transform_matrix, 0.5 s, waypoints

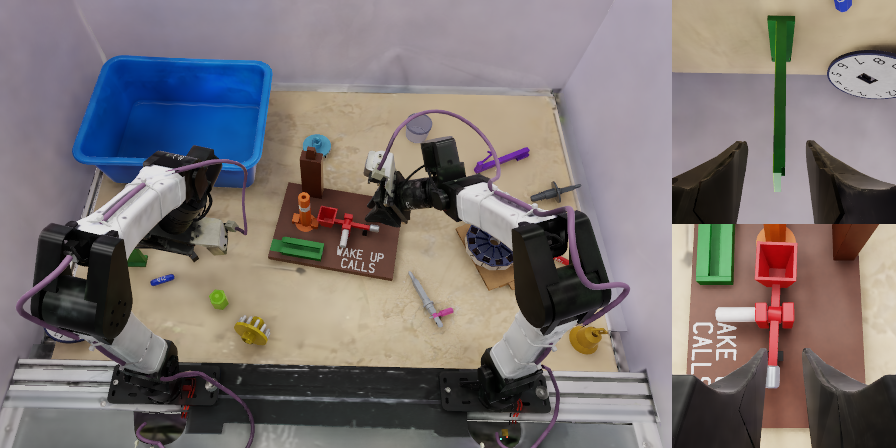R 338 -74 100, 15 84 -52, 99 -17 2, 25. L 258 367 126, 0 51 -86, -100 -2 -2, 43. Camera -158 -1 963, 47 0 -88, 2 -100 2
right matrix: 0.074 0.986 0.152 0.338 0.514 -0.168 0.841 -0.074 0.855 0.016 -0.519 0.100; gripper: 0.025
left matrix: 0.025 -1.000 0.005 0.258 -0.858 -0.019 0.513 0.367 -0.513 -0.017 -0.858 0.126; gripper: 0.043

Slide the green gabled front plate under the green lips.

left matrix: 0.001 -1.000 -0.006 0.256 -0.830 -0.004 0.558 0.378 -0.558 0.004 -0.830 0.118
